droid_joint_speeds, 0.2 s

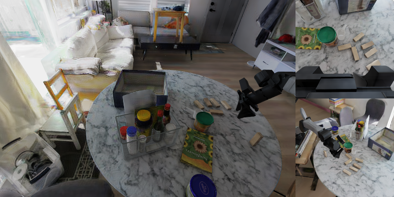R joints -35 147 143 -69 -31 -64, 472 -268 84, 50 28 -82, 54 -84 3, 55. Camera 370 455 587, 59 -51 -62, -63 -78 5

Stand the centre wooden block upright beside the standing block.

[-0.23, 0.37, 0.12, 0.78, -0.88, 0.31, 0.26]
